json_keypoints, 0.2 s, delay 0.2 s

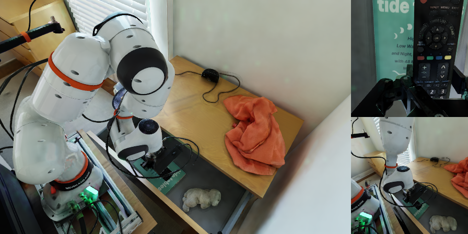R 274 -75 -125, 1 1 -100, -100 -8 -1, 52. Camera 72 -433 807, 40 43 -80, 74 -67 1
{"arm": {"points": [273.5, -76.4, -5.0, 309.9, -71.5, -124.7, 238.6, -77.6, -125.2]}}

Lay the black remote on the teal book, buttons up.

{"arm": {"points": [278.8, -78.1, -52.2, 294.2, -77.4, -172.2, 263.2, -79.4, -172.2]}}
